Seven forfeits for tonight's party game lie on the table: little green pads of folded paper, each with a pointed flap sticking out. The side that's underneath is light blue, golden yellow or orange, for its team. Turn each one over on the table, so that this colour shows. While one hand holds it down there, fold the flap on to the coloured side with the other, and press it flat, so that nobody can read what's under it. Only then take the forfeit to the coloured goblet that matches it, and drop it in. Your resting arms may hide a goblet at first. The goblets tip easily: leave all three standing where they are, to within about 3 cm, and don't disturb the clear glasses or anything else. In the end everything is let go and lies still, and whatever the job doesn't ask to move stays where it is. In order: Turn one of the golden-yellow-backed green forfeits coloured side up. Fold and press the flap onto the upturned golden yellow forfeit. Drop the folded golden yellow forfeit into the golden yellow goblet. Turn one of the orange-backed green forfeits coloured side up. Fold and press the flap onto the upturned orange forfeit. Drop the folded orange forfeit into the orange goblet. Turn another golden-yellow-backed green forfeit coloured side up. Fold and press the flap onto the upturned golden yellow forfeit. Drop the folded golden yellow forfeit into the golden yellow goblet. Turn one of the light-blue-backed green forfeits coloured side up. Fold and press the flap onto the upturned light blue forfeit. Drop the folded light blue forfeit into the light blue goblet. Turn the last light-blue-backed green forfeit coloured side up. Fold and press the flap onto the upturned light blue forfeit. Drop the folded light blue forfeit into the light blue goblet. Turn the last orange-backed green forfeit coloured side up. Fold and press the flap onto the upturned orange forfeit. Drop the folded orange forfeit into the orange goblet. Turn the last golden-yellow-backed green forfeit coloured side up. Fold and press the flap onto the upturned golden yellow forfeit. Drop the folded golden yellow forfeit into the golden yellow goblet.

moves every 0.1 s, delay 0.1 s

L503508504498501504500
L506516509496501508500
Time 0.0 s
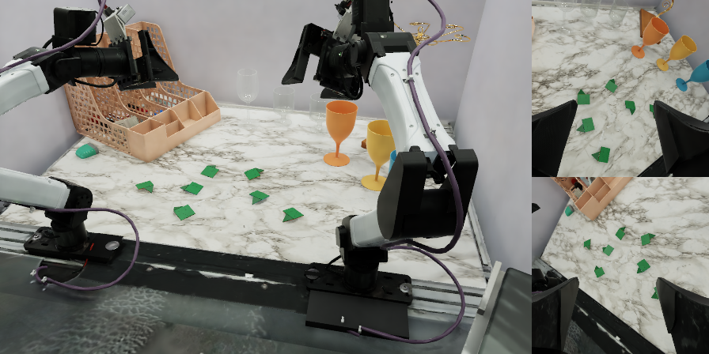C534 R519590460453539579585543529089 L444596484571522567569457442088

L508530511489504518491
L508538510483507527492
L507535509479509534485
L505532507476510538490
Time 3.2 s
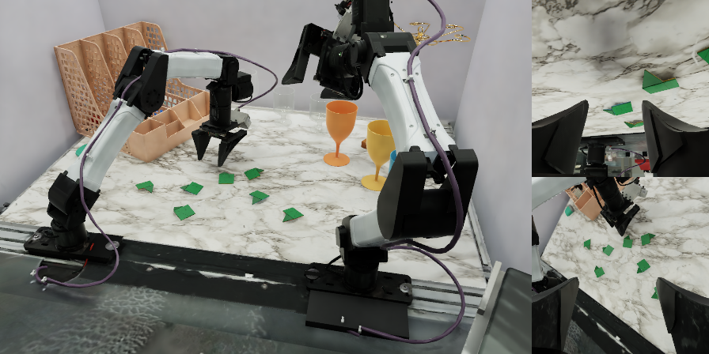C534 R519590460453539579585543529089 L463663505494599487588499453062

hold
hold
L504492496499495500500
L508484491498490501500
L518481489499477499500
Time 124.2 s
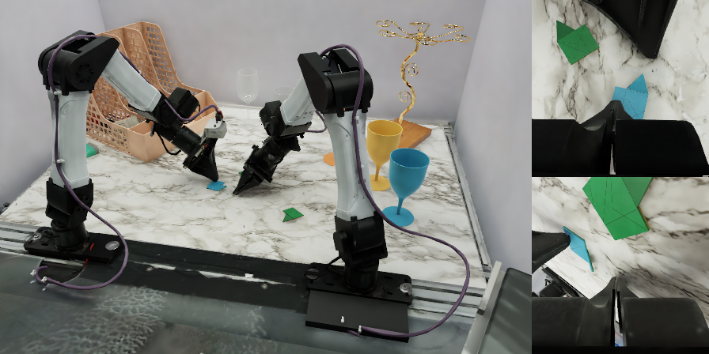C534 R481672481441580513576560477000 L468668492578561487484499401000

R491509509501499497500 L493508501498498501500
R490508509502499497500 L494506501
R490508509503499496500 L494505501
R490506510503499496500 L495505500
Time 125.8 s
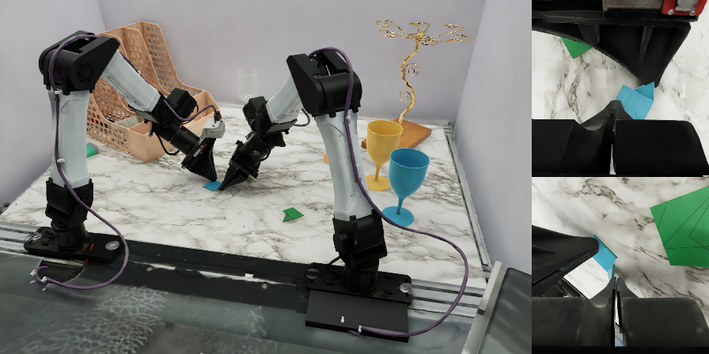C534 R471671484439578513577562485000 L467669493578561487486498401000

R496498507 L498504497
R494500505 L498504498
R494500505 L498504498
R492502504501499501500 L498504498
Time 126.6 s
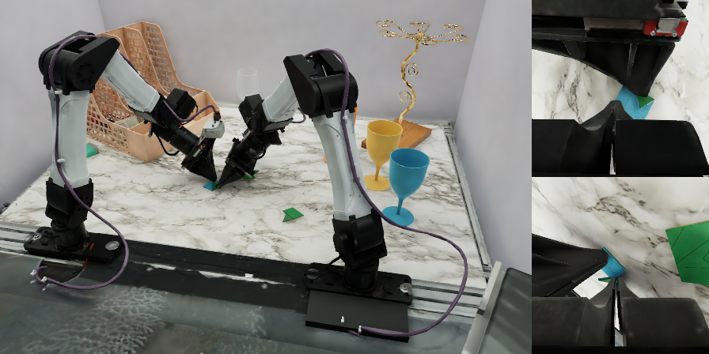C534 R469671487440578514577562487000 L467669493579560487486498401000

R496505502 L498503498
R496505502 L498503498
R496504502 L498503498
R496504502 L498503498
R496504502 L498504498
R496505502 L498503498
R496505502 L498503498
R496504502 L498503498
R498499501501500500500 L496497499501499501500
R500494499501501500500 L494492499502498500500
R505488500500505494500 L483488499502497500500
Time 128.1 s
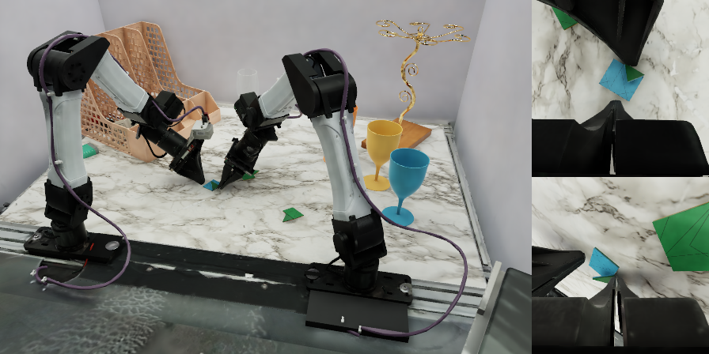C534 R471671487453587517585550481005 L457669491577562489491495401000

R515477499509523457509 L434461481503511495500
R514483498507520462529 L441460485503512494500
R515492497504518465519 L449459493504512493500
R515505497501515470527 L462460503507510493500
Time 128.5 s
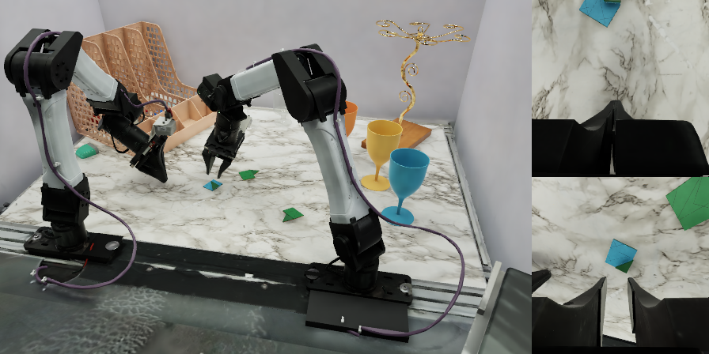C534 R467661488485594532593524473029 L434664487575564486489492401000

R514511497499513474515 L469465506507507493500
R509510498500509482517 L479474507505503494500
R504505501501506488507 L485478510505500495500
R505502501501505493505 L494481511505500496500
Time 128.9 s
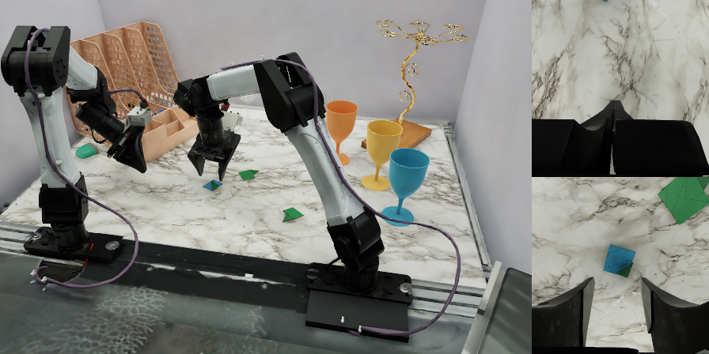C534 R466664488506594533594505466054 L422659489577563486486495401000

R506500501501504495500 L499482511506501496500
R509500500501504496500 L502484509505501497500
R509501500501504496500 L503484509505501497500
R508500500501504496500 L503484509505500497500
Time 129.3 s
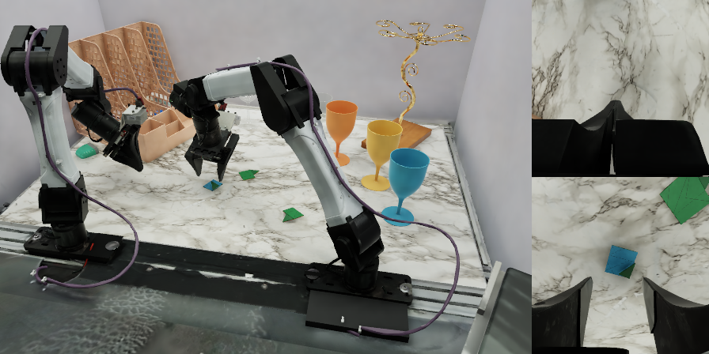C534 R465664488509594533594503466056 L421658489577562486486496401000

R508500500501504496500 L502484510505500497500
R507500500501503497500 L502486509504500497500
R504501500 L502489506503500497500
R502501500 L502492502502500498500
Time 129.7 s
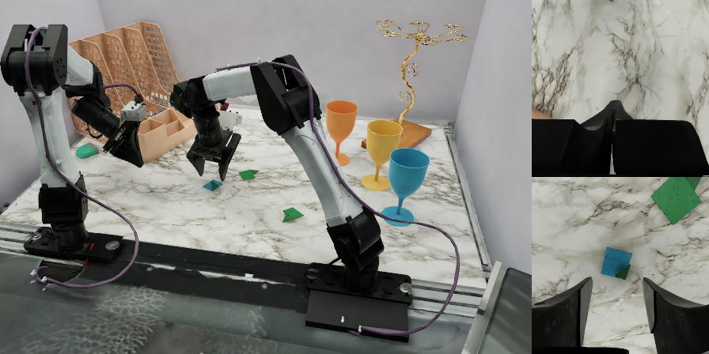C534 R467664488512593534593501463056 L421656491578562487485498401000

L502496500
L501497500
L501498501
hold
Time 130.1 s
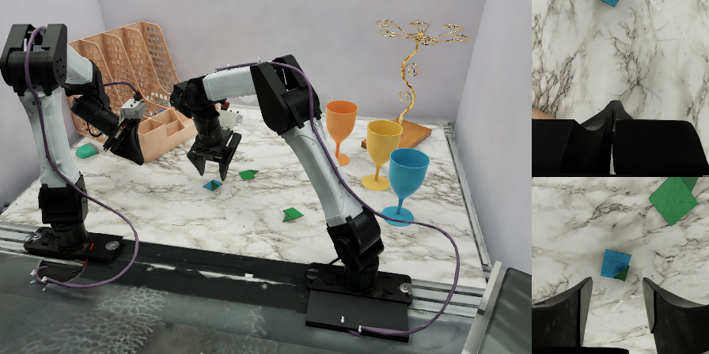C534 R467664489513593534593501462056 L421654492579560488485499401000

hold
hold
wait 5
R495493499500500506500 L507496505500496500500
R490485499500501512500 L515491511499493500500
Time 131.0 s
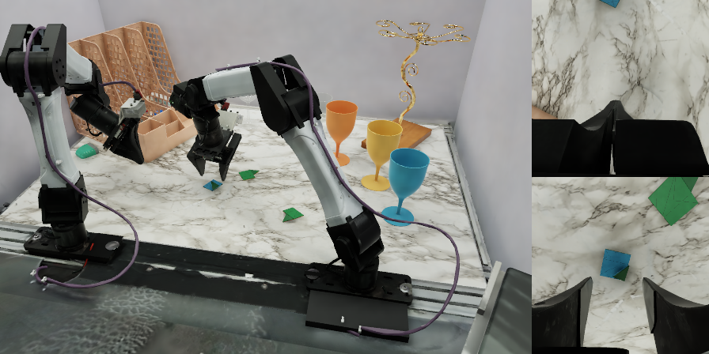C534 R467664488513593534593501462056 L421654492579561488485500401000

R485477501502502528466 L536489518501492499500
R480465505504504543466 L557489522504493497500
R486459505507506553460 L575496521505495496500
R491455514510507558482 L584504517506495494500
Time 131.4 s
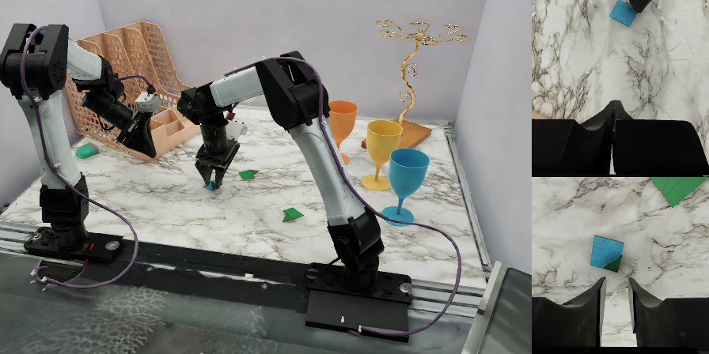C534 R468666482500596529591512461021 L432651495579561492488503401000

R497465513512506554482 L577514511503496495500
R498476509512504548495 L569520509503497496500
R498486505511502538500 L553524510503497499500
R499491504510501531500 L541531508501497501500
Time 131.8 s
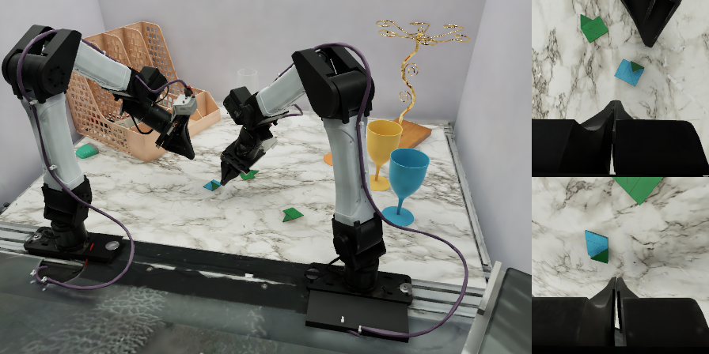C534 R475665480468588534575546452000 L456652494582557490484506401000

R501493504508500521500 L526532503499498503500
R503496503506500514500 L516529501499498504500
R498489507506500510500 L508521503500498503500
R494483510506499509500 L503516504501498503500
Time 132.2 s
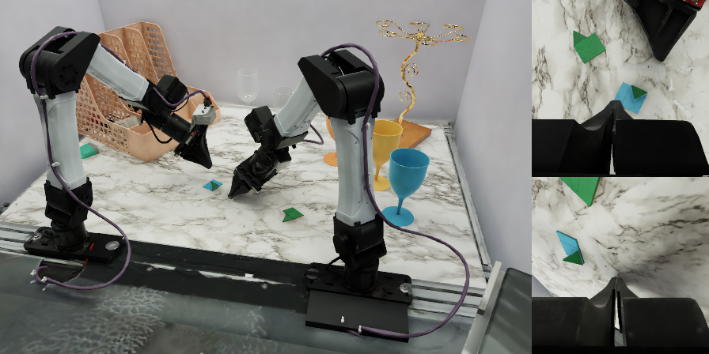C534 R479672476458584534567554450000 L465658493581557488482504402000

R492480511506499508500 L500513504501498503500
R493481510505499508500 L499513504501498503500
R493481510505499507500 L499513504501497503500
R493481510505499507500 L499513504501498503500
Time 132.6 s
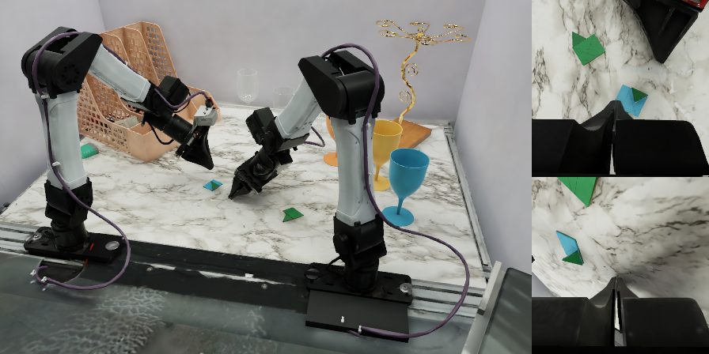C534 R479672476457583535566556450000 L466659493581557488483504402000

R494483509505500506500 L499512503501498503500
R496486508504500505500 L500508502
R497492505503500503500 L500504501
R499498502
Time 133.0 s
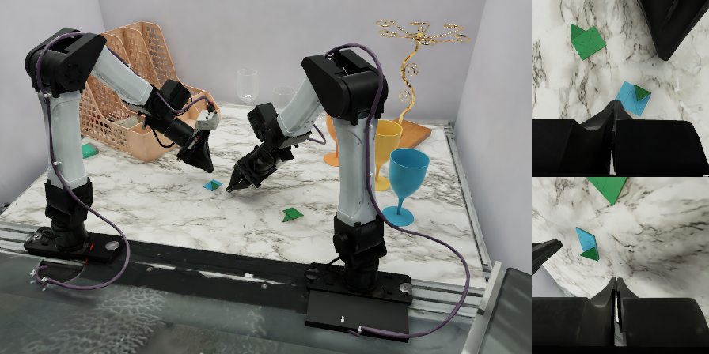C534 R477668478452579538563561453000 L465662494580559490484504401000

hold
R500502499
R501503499
R501502499
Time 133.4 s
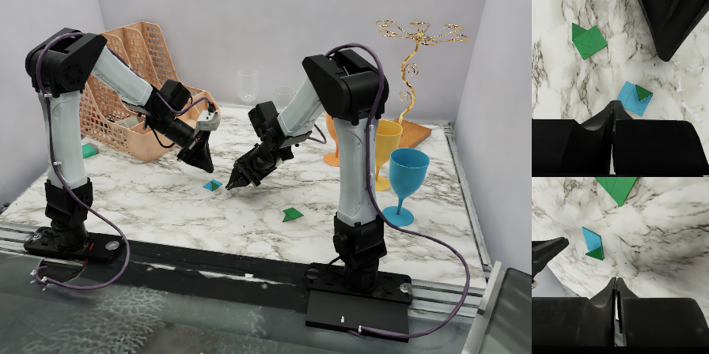C534 R477667479451578539563563454000 L465662494580559490484505401000

R501502499
R501502499
R501502499
R501502499
R501502499
R501502499
R501502499
R501502499
R501502499
R501502499
R501502499
R499504500 L502505499498501500500
R498505502498500499500 L505510498497502501500
R496507503 L505515498496502502500
R495508504 L506517499495502502500
R491507507499499500500 L505513502497501502500
R487504512500498500500 L505508505498500501500
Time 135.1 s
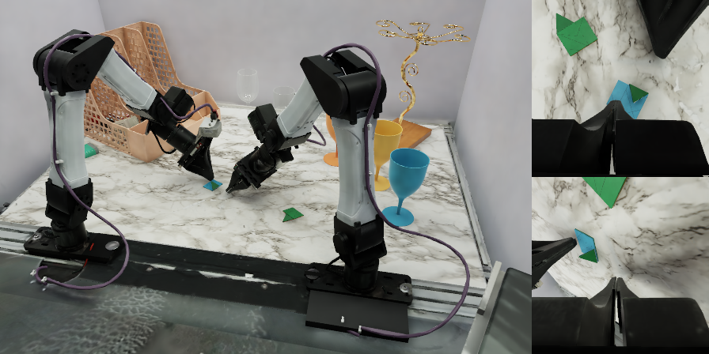C534 R477669478452580537563561452000 L465668492578561486483499401000

R484500515 L505504507
R482499516 L503506506499500500500
R482499514502498501500 L501506506
R481499512502497501500 L500506505499499501500
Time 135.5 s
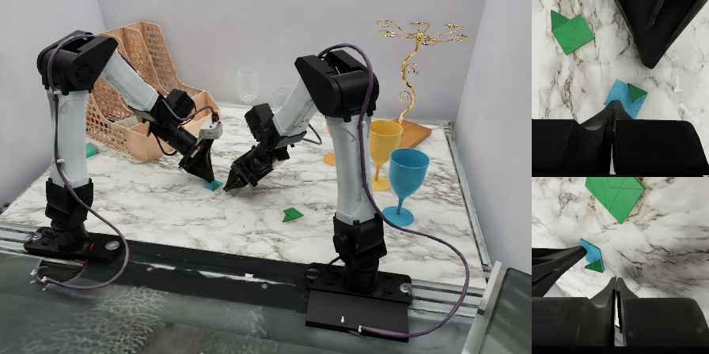C534 R475670482452579537563561452000 L466669492578561485483497401000

R481499511502497501500 L499505505
R481497512502497502500 L499504505
R485497509502498501500 L499504505
R488497506 L499504505
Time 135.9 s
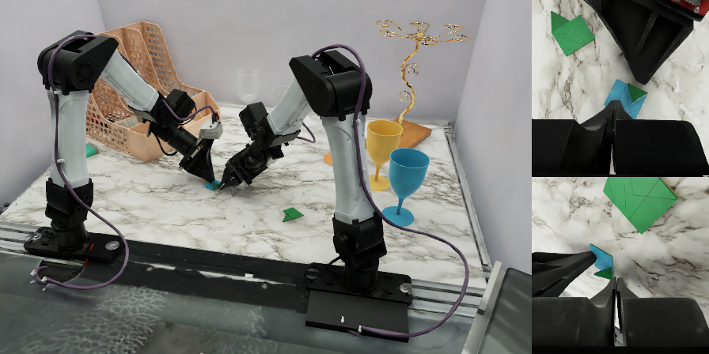C534 R471670485451579537564562454000 L466669492578561485483497402000

R491499503 L499504505
R492499503 L499504505
R492499503 L499504504
R493499503 L499504503
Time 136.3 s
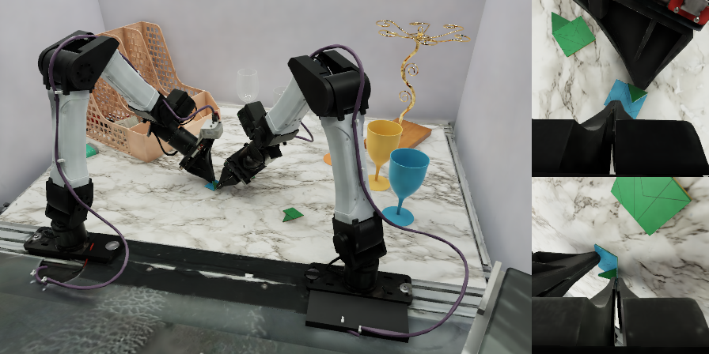C534 R470670485451579537564562454000 L466669492578560484483497402000

R491499505 L498504502
R491500506501498501500 L498504502
R493500505 L498504502
R495502503 L498504502
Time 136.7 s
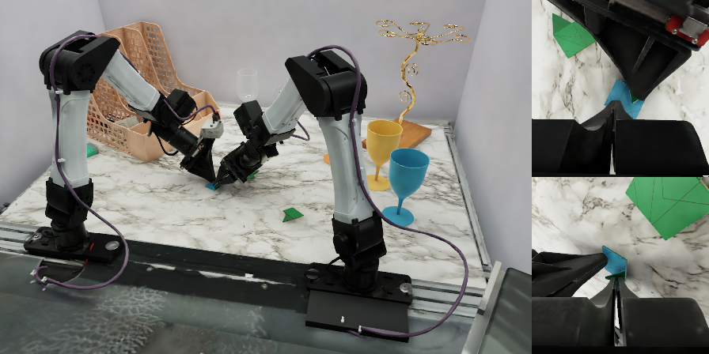C534 R468670486450578537564563456000 L466669492578560484483496402000

R495504502 L498504502
R495504502 L498504502
R496506502499499500500 L498504502
R497507501 L498504502
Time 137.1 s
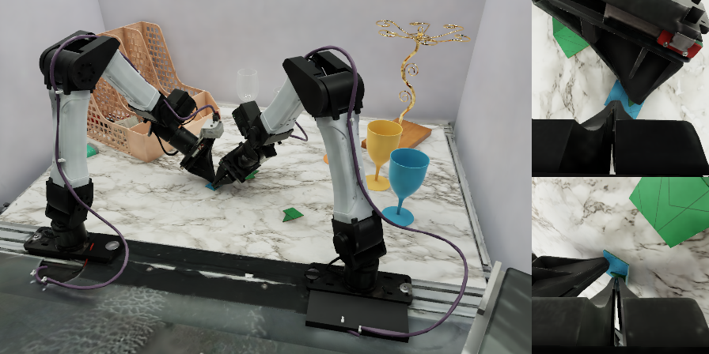C534 R467671487450578537564563456000 L466669492578560484483496402000

R498507501 L498504502
R499507499 L498504502
R500507499 L498504502
R500507499 L498504502
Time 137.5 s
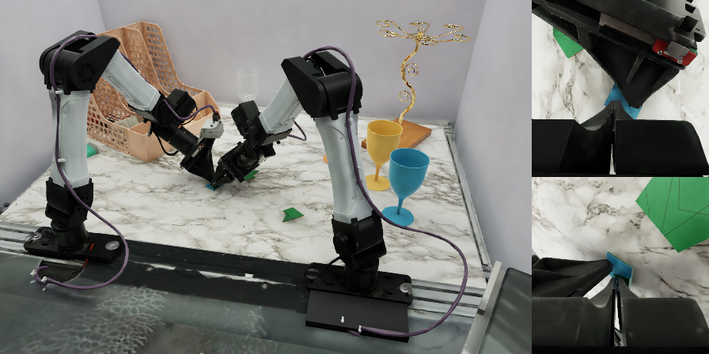C534 R466671488449578537564563456000 L466669492578560484483496402000

R501507498 L498504502
R501507498 L498503502
R501507498 L498504502
R501506498 L498504502
R502506497 L498504502
R503506497 L498504502
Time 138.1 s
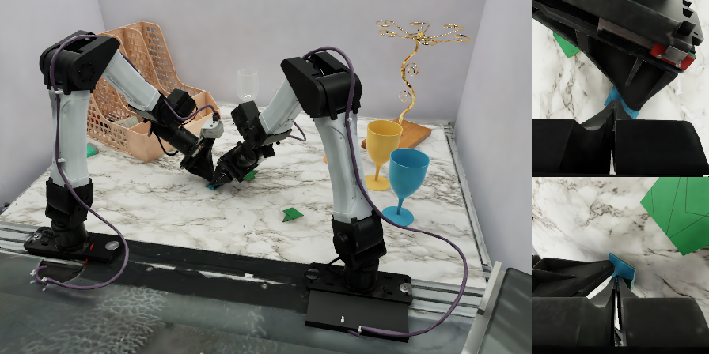C534 R466671488448577537564564457000 L466669492578560484483496402000

R503506497 L497504502
R503499497500500498500 L496498503502499501500
R503492497501500499500 L494492504504498500500
R505495494499501498500 L483489505503496500500
R508498492498501496500 L472486506503494501500
R515494488494503490500 L458474501500496502500
R523490485491506484500 L452462494498501502500
R530488482488510469514 L450447492498505500500
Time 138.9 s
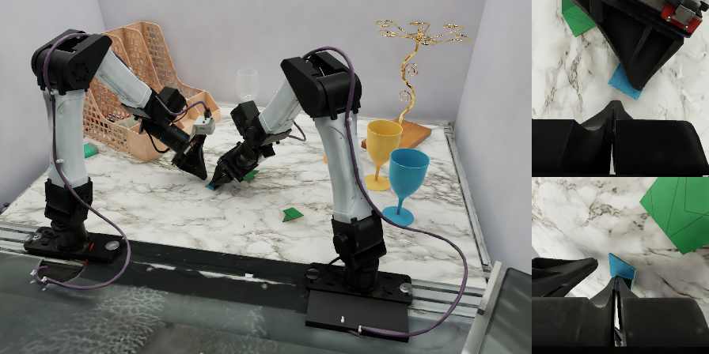C534 R466671488450578536564562455000 L459667494578562488489494401000

R535486482488513457506 L451434494498508498500
R528481487490511453518 L454428498499509496500
R524481490492510453509 L456427498499510495500
R522493492492508457529 L461435497499510495500
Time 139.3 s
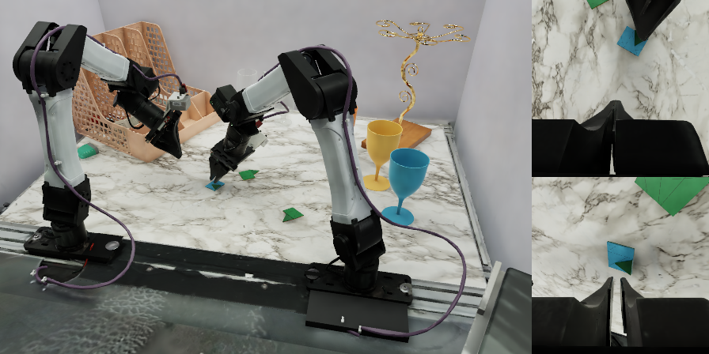C534 R467665487478592533576537447013 L443651499576564488488495401000

R522500491492507461519 L466443497498509495500
R520500493493505468527 L474457497497506496500
R514495497496504474515 L479465498497504496500
R508493501499503483517 L485472499499502496500
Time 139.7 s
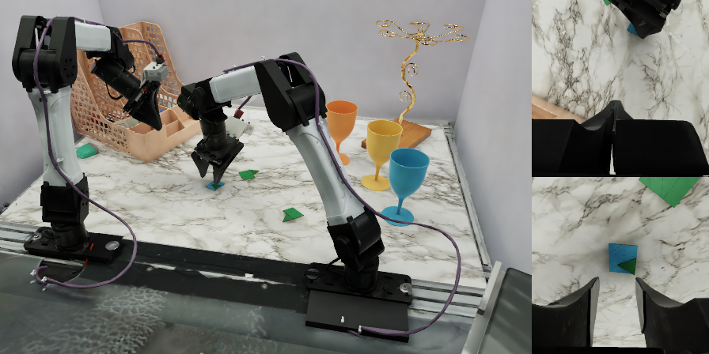C534 R465666487508596528582510443044 L432636505576563487484499401000

R503493504501502489507 L489475503501500496500
R507493501501502492505 L495483500501500496500
R509492500501502494500 L499487497500501496500
R511491499501502495500 L501490495500501497500
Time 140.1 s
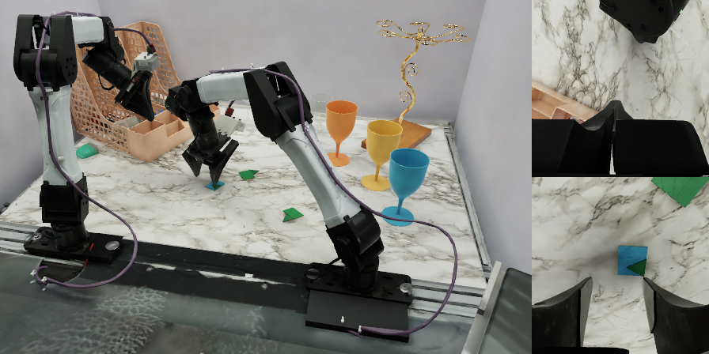C534 R463667489515595528582504443056 L428631508577563487484500401000

R510490499501502496500 L502490495500501497500
R509490500501501496500 L502490495500500497500
R509490500502501497500 L502490496500500497500
R508491501502501497500 L502491496500500497500
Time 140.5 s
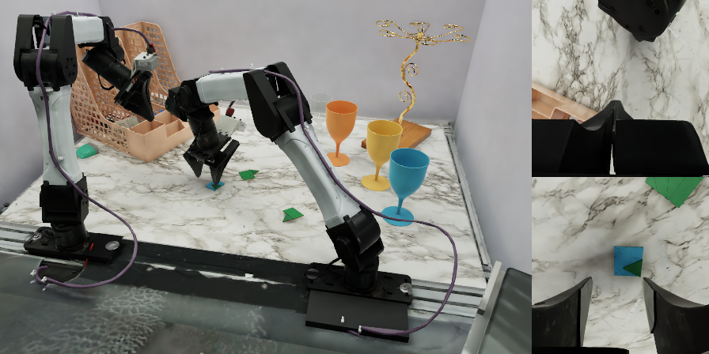C534 R464666489517595528582502442056 L428631507577563486483499401000

R506493500 L502491497501500497500
R504494499 L501493498
R502494500 L501495499
R500494500 L500496500
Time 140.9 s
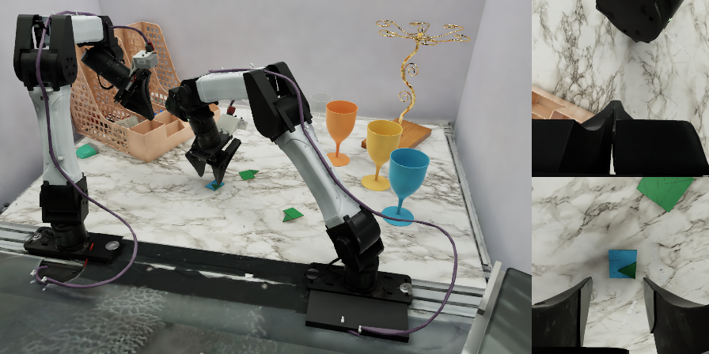C534 R466666489520594528581500442056 L428630506578561486483499401000

R499494500 L500497500
R499494500 L500497500
R499495500 L500498500
R499496500
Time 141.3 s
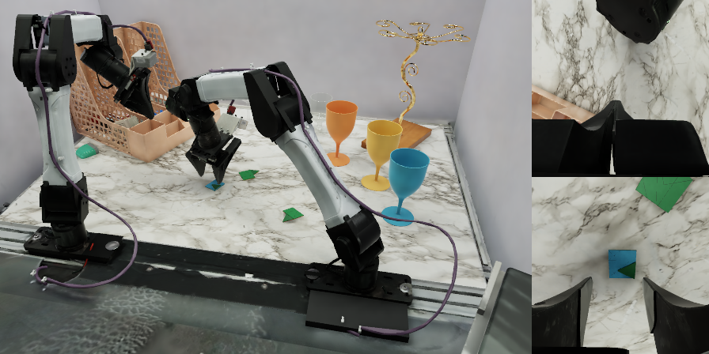C534 R466666489520594528581500442056 L428629506579560486483500401000

hold
L500502501
R500503499 L500502501
R500503499
